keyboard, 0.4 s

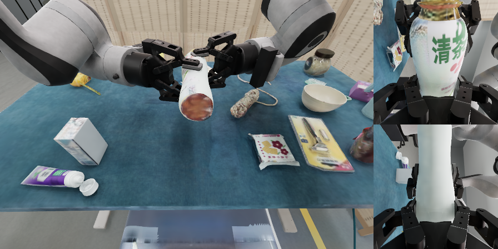R 24 163 348, -91 -1 -41, 1 -100 1, 54. L 14 163 289, 93 0 -37, 0 -100 0, 53. Camera 339, -1 72 70, 100 1 0

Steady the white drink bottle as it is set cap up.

R> a3 r6 s9 i10 x40 L> a2 f1 s8 i10 x40
